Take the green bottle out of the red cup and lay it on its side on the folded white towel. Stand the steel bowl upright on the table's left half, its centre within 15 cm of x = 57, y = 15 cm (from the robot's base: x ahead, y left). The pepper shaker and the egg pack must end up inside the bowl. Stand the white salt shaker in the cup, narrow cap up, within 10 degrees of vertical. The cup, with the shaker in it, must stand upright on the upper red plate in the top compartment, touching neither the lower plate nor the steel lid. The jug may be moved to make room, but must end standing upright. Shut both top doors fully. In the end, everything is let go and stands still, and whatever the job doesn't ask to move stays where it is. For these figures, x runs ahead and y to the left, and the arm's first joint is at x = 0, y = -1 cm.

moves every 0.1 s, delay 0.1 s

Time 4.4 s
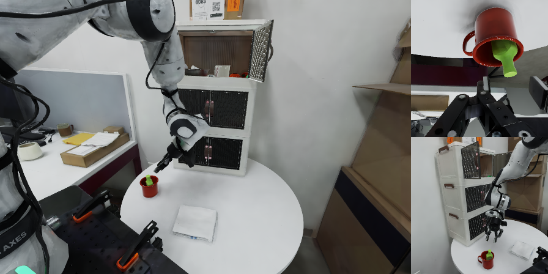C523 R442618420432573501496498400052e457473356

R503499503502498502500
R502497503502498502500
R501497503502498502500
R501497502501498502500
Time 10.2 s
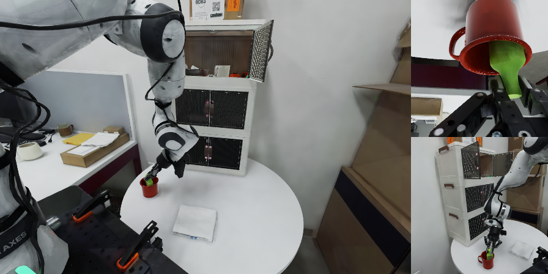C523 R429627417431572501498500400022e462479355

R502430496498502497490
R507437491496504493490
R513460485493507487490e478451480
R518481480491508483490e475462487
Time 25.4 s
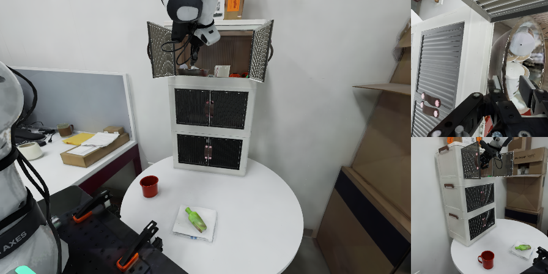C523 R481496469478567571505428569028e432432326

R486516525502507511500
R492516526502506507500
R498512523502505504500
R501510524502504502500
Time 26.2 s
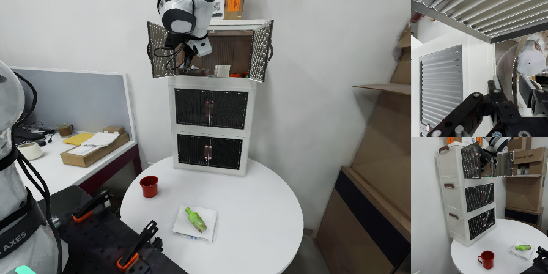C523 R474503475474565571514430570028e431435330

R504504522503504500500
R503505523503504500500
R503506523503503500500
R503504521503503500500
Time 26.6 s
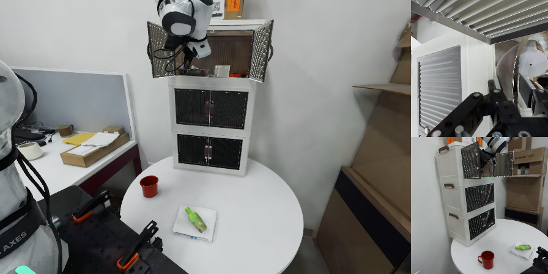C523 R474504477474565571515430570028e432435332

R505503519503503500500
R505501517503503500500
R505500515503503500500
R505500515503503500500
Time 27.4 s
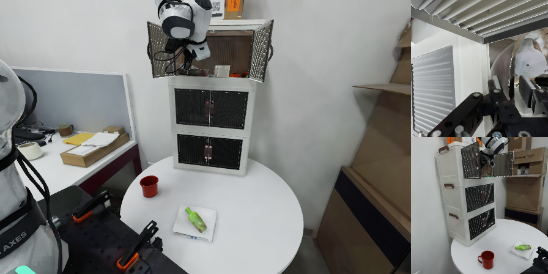C523 R475505481476564573517428568028e432437335

R502499502
hold
R501498498
R500499497
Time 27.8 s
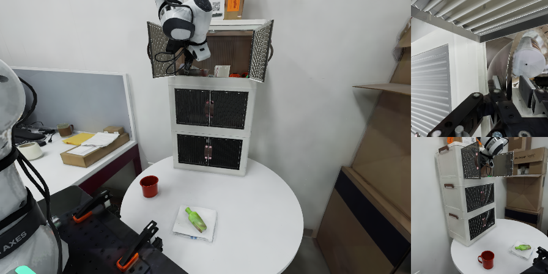C523 R475505482476563574517428567028e432438336

R500500497
R500500497
R499500497
R499500497
R498500497
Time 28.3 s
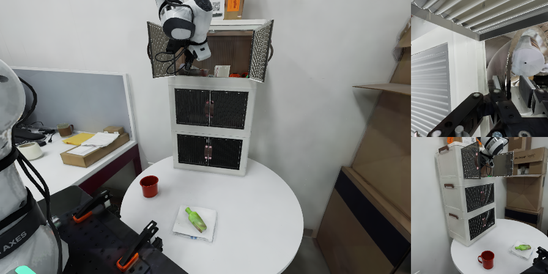C523 R476505482476563574517428567028e432438336

R498500498
R498500498500500500472
R498500498500500500472
R498500498500500500475
R499500497500500500484
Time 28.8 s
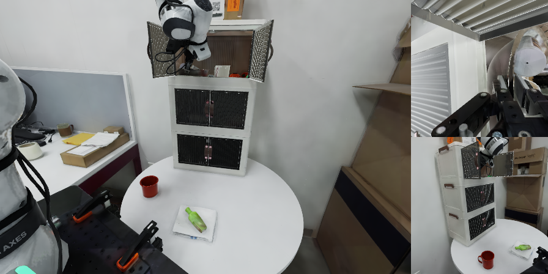C523 R475506482476564573516428567010e432438336

R499498498500500500491
R500496499500500500491
R500496499500500500491
R500496500
R500497500
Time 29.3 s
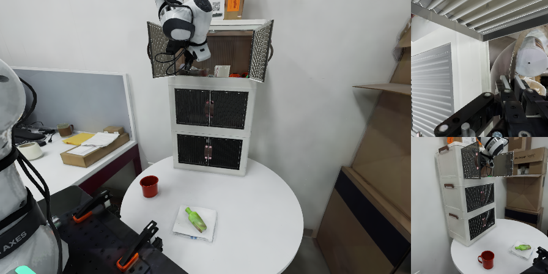C523 R475506482476564573517428568010e432438336

R500498500
hold
R501488498502500500491
R503476497505500500491
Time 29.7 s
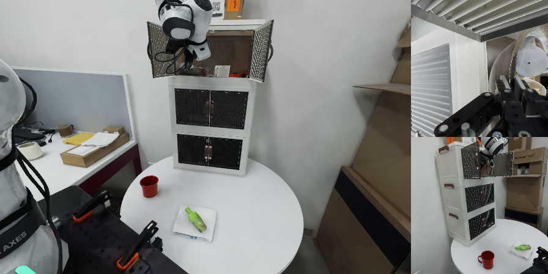C523 R475505482476563574516428567010e432437335

R507460492507500500491
R510448488508500500491
R515447479508500500491
R519451471507499501491
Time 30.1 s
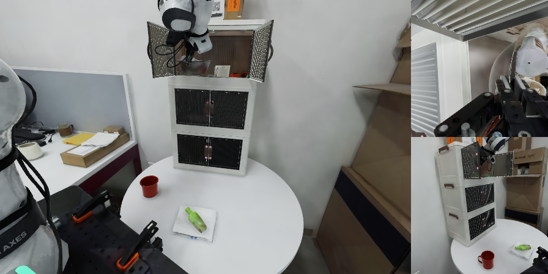C523 R478492480478559578516423562010e431435330

R519466462504498501491
R519479457502498501491
R511492453
R503499450
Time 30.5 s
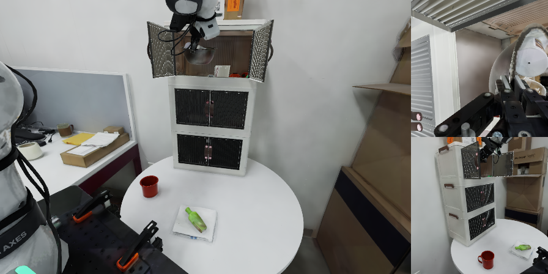C523 R484483470478556580517421559010e431431322

R496503449
R492504447
R492504445
R492504445
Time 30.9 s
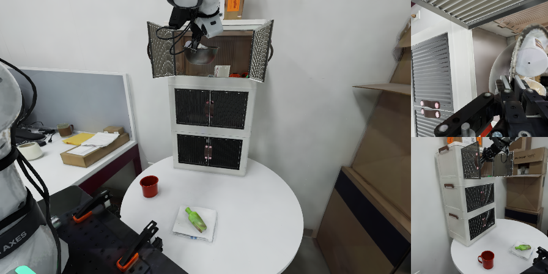C523 R485483455478555580518421559010e430427310

R493505444
R493505445
R493506446
R493508447
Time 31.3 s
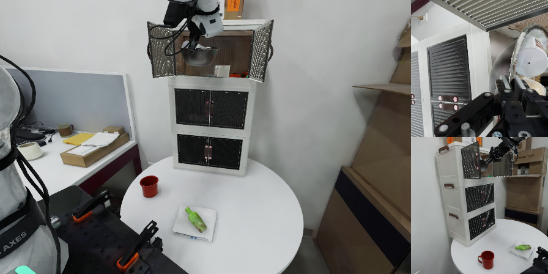C523 R484485442477555580518421559010e427425299

R493510447500497499491
R494516451499496499491
R494521454499495499491
R495529461498494498491
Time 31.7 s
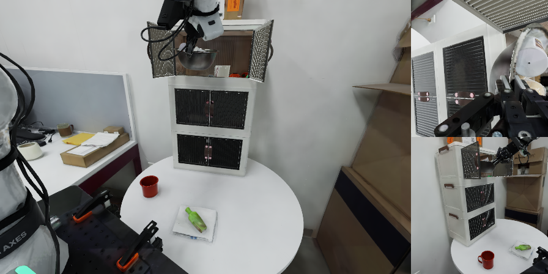C523 R483490428476555580518422560010e425424288

R495534468498493498491
R496539477497492498491
R497542484497491498491
R499543489497491498491
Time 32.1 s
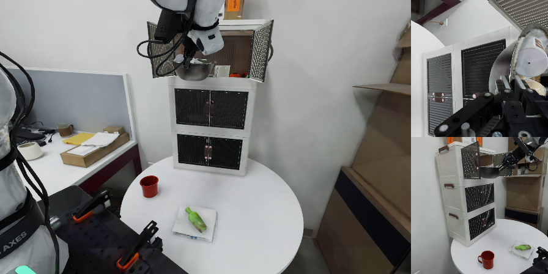C523 R480501418472557577514423562010e425425285

R502545493497490498491
R505546496498489499491
R506546499498488499491
R508546501499486499491
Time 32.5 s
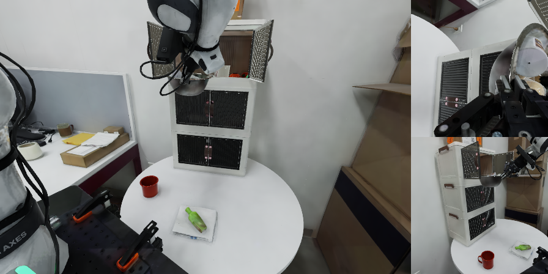C523 R478515414465560572506425566010e427425290

R510546504499485499491
R512545507499484499491
R515545509500482499491
R517547509500480499491
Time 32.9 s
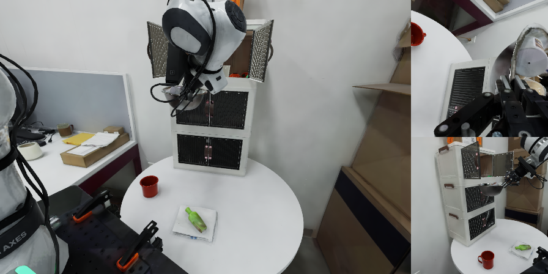C523 R476531411454562563494427568010e433426303

R519548510500477499491
R520551509499476499491
R520553508498474499491
R519555506498473499491
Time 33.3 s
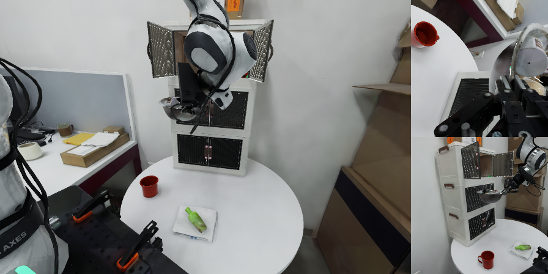C523 R478542412443562554481426565010e438431318

R518555505497473500491
R516556505498474500491
R515556505498475500491
R515556504498477501491
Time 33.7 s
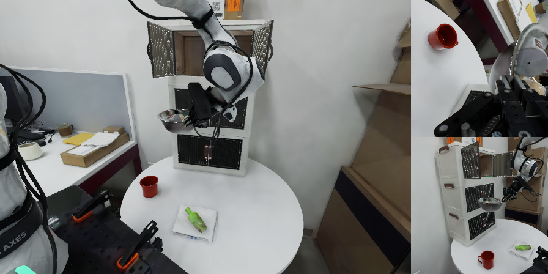C523 R481559412432564536463428559010e447443335

R514555503498478501491e537554537
R514555502498480501491
R514554502499481502491
R514553501499482502491
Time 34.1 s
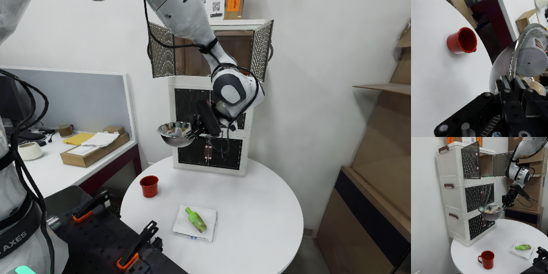C523 R482572412428566524453429553010e453454344

R513553501499484503491
R513554501499485503491
R512554501499487503491
R511554500499489503491
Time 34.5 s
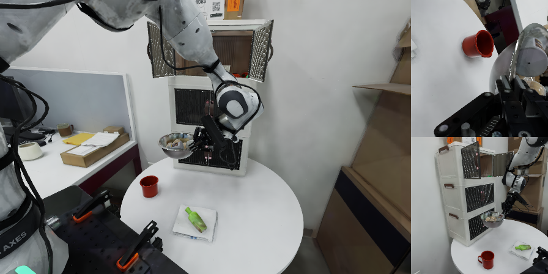C523 R485586413426566513445430546010e459466351

R511554500499490503491
R510553500499491503491
R510553500500492503491
R510554499500492504491
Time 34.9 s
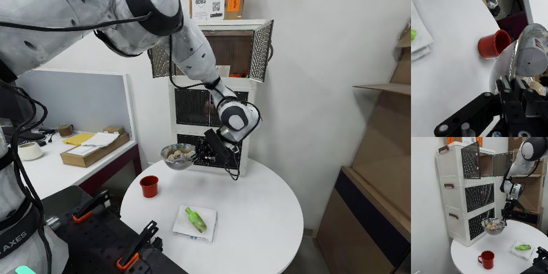C523 R487603413426567506441431542010e463481355

R510554499500493504491
R509555499500493504491
R509555499500493504491
R508553499500494504491
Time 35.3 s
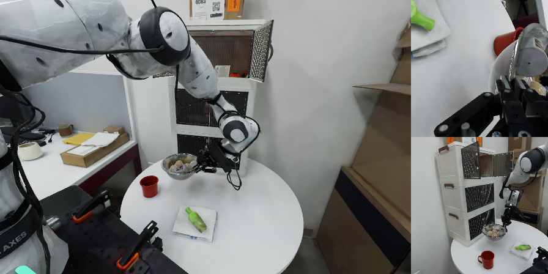C523 R489615413426567503439431540010e466493357

R506539499500495504491
R504535498500496504491
R503530498500497504491
R503523498500498504491
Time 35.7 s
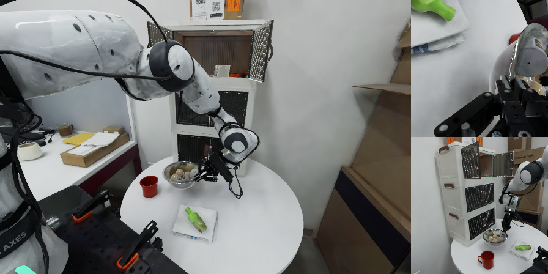C523 R490627413426567500438431537010e468506356

R502523498500499504491
R501521497499499504491
R500520497499500504491
R499518497499500504491e511529486
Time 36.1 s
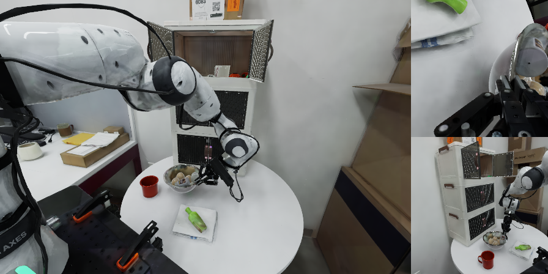C523 R491633413426567499437431536010e470512355

R499516496498500504491
R499515497499501503491
R501513497499501503491
R500513497499501503491
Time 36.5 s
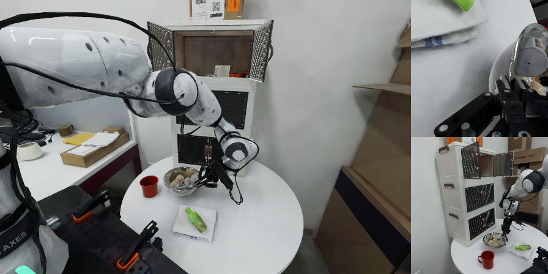C523 R490636413425566498438430535010e471517354

R500514498499501502491
R499513497498501503491
R499511497498501503518
R500508497498501503518
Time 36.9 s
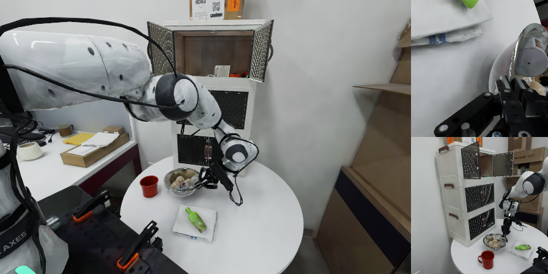C523 R491638413425566498437430535010e471519353

R499506496499501503518
R500505495499502503509
R499506494498502503500
R499507494498501502500
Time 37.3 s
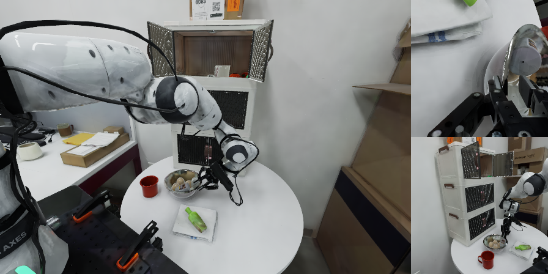C523 R491638413424565499439430536028e471521352

R500506497
R500504500
R500501502
hold
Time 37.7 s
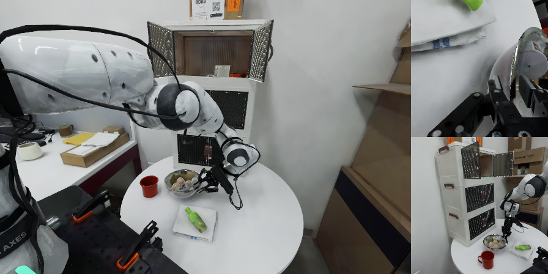C523 R491640412423564499440429537028e472524351

hold
hold
hold
R499500498
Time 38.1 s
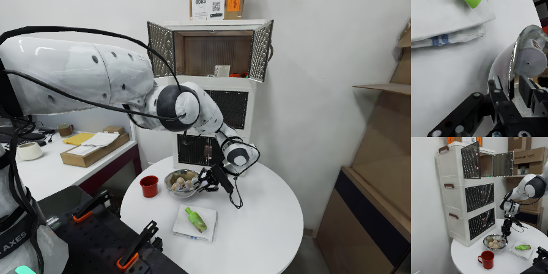C523 R491640413424565498440429537028e472524351

R499500498
R499500498
R499500498
hold
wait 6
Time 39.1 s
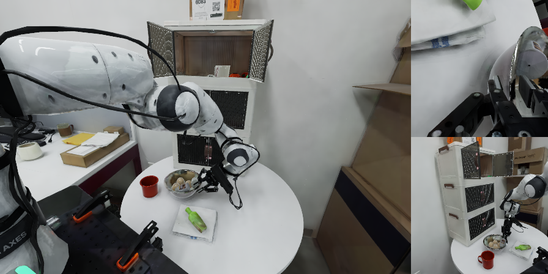C523 R490640412423564498440429537028e472524351

hold
hold
hold
hold
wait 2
